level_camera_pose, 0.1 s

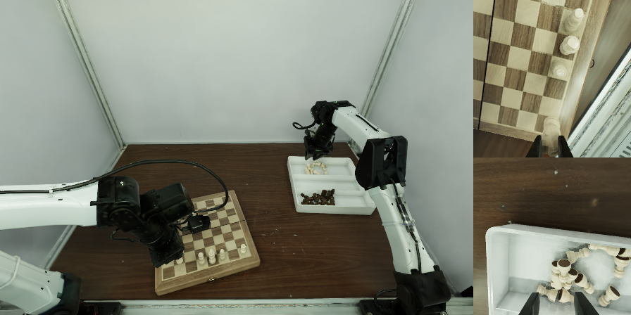R 297 577 711, -13 97 19, 99 12 6, 32. L -153 539 285, 20 97 13, 49 1 -87, 14. Camera 656, 0 63 78, 100 1 0
R574644428487597519599512506032 L462635321520597513549501413014

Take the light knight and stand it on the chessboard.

R575644428489597520599510507033 L460638321519597511551500414000
